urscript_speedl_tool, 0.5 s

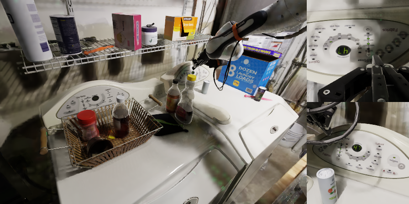R 286 336 945, -31 81 49, -85 0 -52, 0. Camera 501, 3 55 84, 100 -5 0

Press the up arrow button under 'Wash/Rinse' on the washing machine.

speedl(in_tool([0.000, -0.001, 0.000, 0.00, 0.00, 0.00]), a=5)
rq_move(255)
